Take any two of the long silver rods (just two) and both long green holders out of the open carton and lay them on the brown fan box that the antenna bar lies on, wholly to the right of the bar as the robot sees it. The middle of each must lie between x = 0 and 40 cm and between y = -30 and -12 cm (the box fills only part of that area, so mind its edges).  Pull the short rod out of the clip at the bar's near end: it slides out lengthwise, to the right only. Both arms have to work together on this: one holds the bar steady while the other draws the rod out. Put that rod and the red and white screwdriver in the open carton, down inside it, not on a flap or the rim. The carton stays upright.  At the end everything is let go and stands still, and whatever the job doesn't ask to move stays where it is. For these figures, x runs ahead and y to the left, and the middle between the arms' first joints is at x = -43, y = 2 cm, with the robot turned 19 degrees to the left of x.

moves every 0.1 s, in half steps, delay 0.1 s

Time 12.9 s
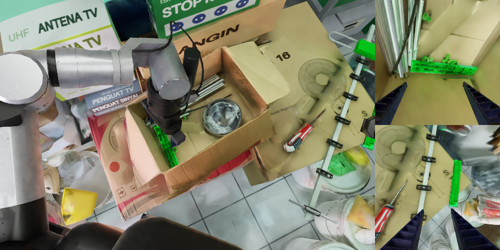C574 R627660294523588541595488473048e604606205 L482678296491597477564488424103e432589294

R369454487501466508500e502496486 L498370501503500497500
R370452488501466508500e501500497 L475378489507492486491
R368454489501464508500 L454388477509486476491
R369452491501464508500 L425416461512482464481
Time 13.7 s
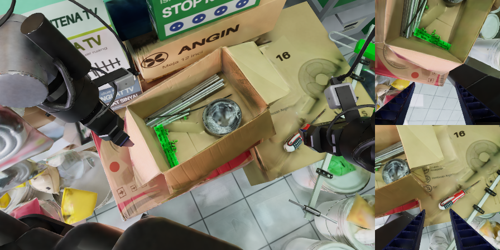C574 R572641289489588545597501522045e603602208 L460639283534594491570469436070e383578262

R366458495501464506500e476478559 L399468447514472454485
R365470502497464503500e465474573 L422474458512478464485
R364480509496464500500 L443484471508482474492
R363492513491464500500 L472492486503492488500
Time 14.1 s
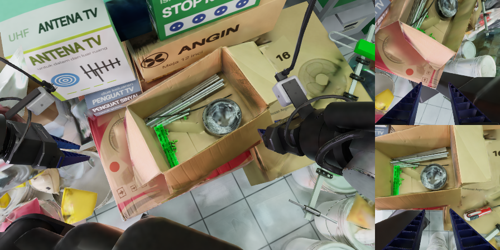C574 R543633289474588539588505547045e597598222 L442633273560580507569453444047e365594223

R365498517488464499500 L490500498
R364502520488464497500e412468588 L496502502
R364502520489464496500e403460577 L497500503
R369520522491468495500 L497500503
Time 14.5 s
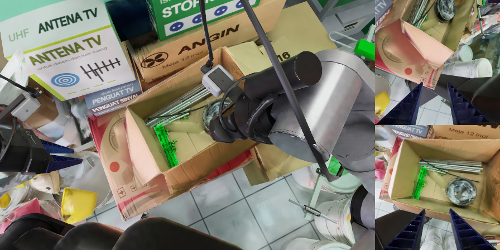C574 R514633292466591524572509569045e580595242 L440632272563578509568451445045e365598217

R373538520490472498500 L497500503
R400578516493482499500 L496502502
R424606512497492499500
R452630500
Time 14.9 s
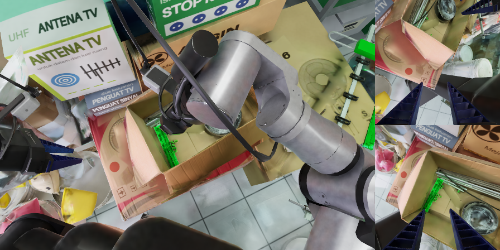C574 R490644297464592514560511580045e563597253 L440632272562578509568451446045e365598217

R464636492
R479642483
R487642475
R494614476
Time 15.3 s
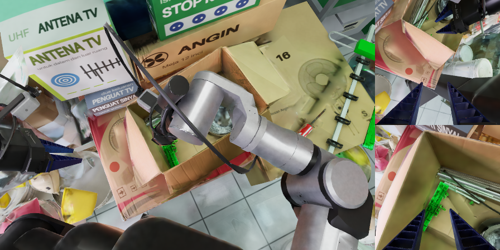C574 R484672296464592514559511580045e560611254 L440632272562578509568451446045e365598217

R495586478
R498542490
R499514492
hold
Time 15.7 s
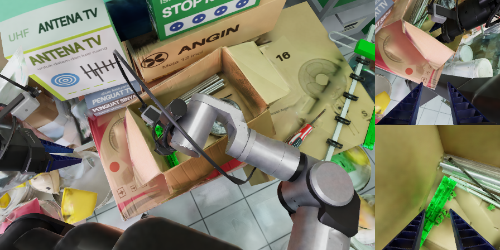C574 R483686293465593513559511580045e561619252 L440632272562578509568451446045e365598217

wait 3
R499506503500502500500
R501510502498504501500
R503514501498506501500
R502514499
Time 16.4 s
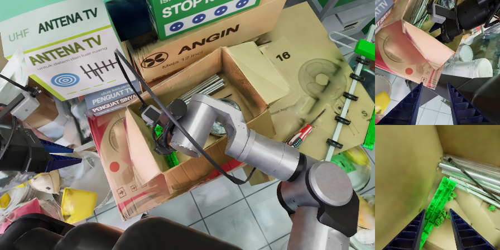C574 R483687293464592513560512579045e561620252 L440632272562578509568451446045e365598217

R498514496
R497514497
R497514497
R498514496
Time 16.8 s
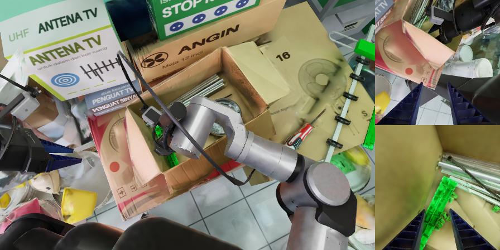C574 R483689293464592514561512578045e560621252 L440632272562578509568451446045e365598217

R498514496
R499514498
R499514498
R499510498
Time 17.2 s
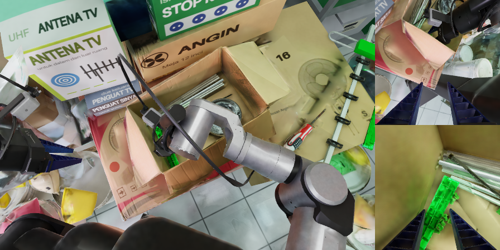C574 R482692293464592514561512578045e560623251 L440632272562578509568451446045e365598217

R499510498
R500510500
R502512499
R502510499
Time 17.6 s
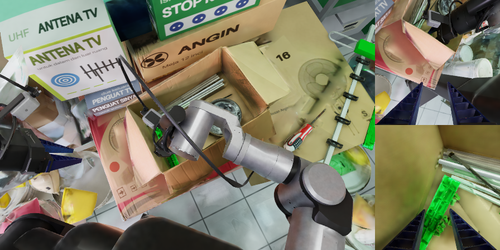C574 R482693293464592514561512578045e560623251 L440632272562578509568451446045e365598217

R500500500
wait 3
R500502500500500500490
R500504500500500500490
R500504500500500500485
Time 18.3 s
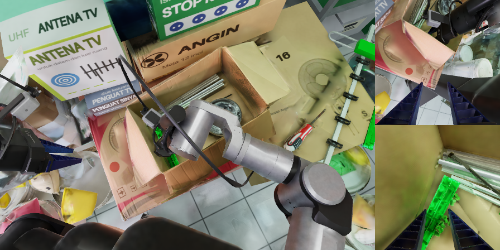C574 R482693293464592514561512578039e560623251 L440632272562578509568451446045e365598217

R502504499500500500489
R502504499500500500490
R502504499500500500490
R502504499500500500490
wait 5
R502482504
R502462505
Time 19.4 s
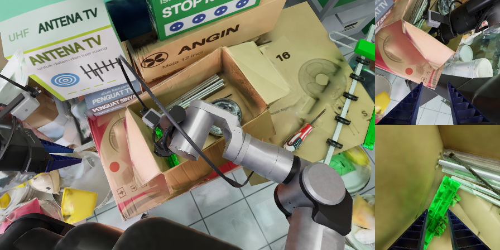C574 R482693293464592513561512578035e560622252 L440632272562578509568451446045e365598217

R506416519
R509384525
R511364530
R518362525
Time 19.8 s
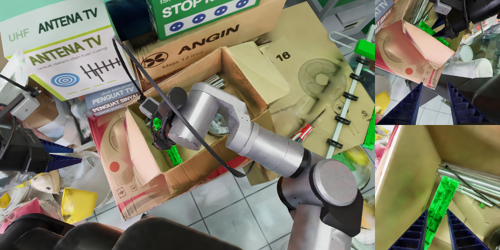C574 R483675295464593513561513578034e560614253 L440632272562578509568451446045e365598217

R529362520
R537364514e504436498
R557374505503504501490e521440488
R571380497503506501490
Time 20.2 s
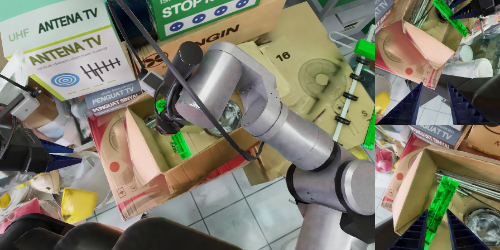C574 R490648298464593513561513578034e562600253 L440632272562578509568451446045e365598217

R600414488506512499490
R618444480509518500490
R633480473506524499490
R632496471506526499490e605488411
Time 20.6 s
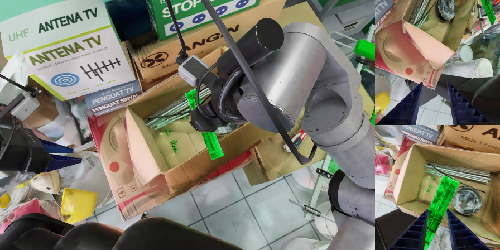C574 R512632295466592521570510571034e576593244 L440632272562578509568451446045e365598217

R635504468506526499490e599488398
R636506470508526499490
R635508472505526498490
R634508477505526496490
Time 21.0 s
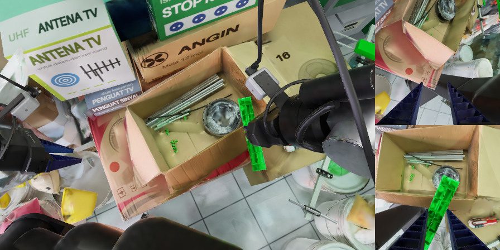C574 R540632289472591531582506557034e595592225 L440632272562578509568451446045e365598217

R634514486502528490490
R637518493498528486490
R637522502494526481490
R639528507492528477490
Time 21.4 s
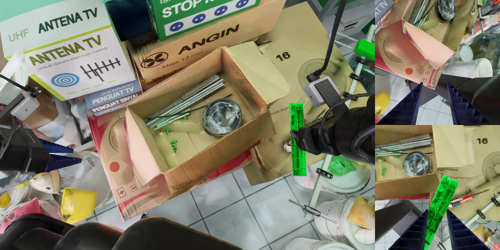C574 R568635287486592536592498540034e602591211 L440632272562578509568451446045e365598217

R638530510492528477490
R638528508492526477490
R638528508489526476490
R635528512489528476490
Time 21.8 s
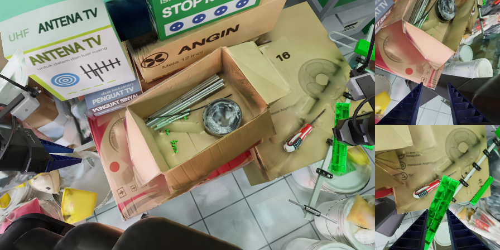C574 R598640290509594532596483522034e602591211 L440632272562578509568451446045e365598217

R633532513490528478490e489500529
R631536513490526478490e485502535
R622556522494520481490
R605578529496516486490
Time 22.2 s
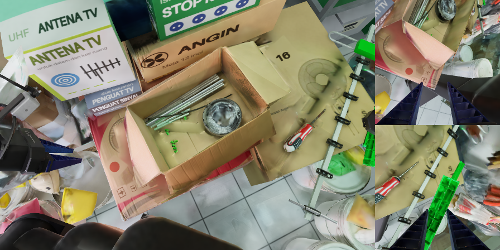C574 R625648293530593522595468507034e599593219 L440632272562578509568451446045e365598217

R583604533497510493490
R563614537497506499490
R545596528
R537572519
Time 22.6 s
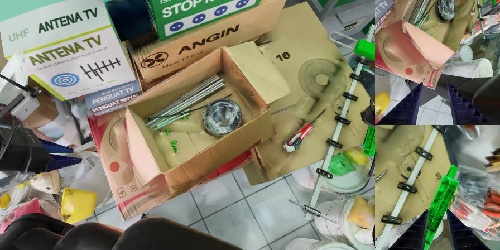C574 R640668302535592519593464503034e592602230 L440632272562578509568451446045e365598217

R521536508
R508508499
R505496498
R503498501
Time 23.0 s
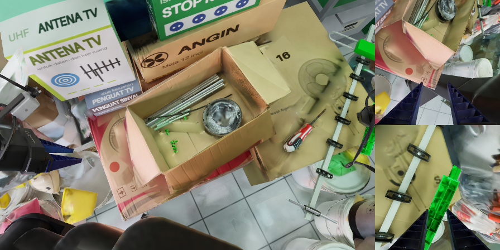C574 R644675303535592518593464501034e587606237 L440632272562578509568451446045e365598217

hold
hold
hold
hold
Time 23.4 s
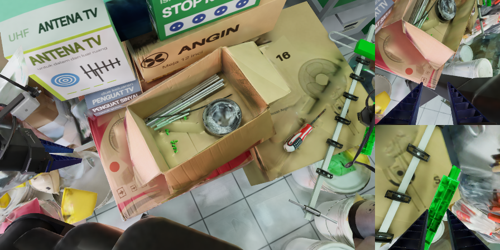C574 R644675303535592518593464501034e587606237 L440632272562578509568451446045e365598217

R500518500500502500490
R500538500500506500490
R500550496500508500490
R501548493499510498490
R501528493497506499514
